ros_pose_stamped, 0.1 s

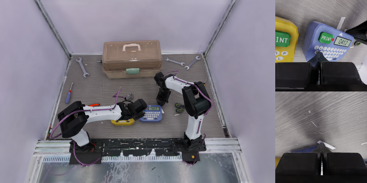R 264 -160 18, -4 -2 -100, -42 -91 3, 0. L 186 -32 59, 48 -30 -82, 32 -81 48, 0. Camera -171 -9 972, 50 1 -87, -1 -100 -1
right_pose: {position: {x: 0.2645, y: -0.1601, z: 0.0182}, orientation: {x: 0.977, y: -0.213, z: -0.016, w: 0.013}}
right_gripper: {position: 0.0000}
left_pose: {position: {x: 0.1862, y: -0.0324, z: 0.0591}, orientation: {x: 0.929, y: 0.221, z: 0.210, w: 0.209}}
left_gripper: {position: 0.0000}

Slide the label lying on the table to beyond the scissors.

right_pose: {position: {x: 0.2673, y: -0.1582, z: 0.0121}, orientation: {x: 0.978, y: -0.208, z: -0.007, w: 0.007}}
left_pose: {position: {x: 0.1754, y: -0.0117, z: 0.0405}, orientation: {x: 0.938, y: 0.215, z: 0.203, w: 0.183}}
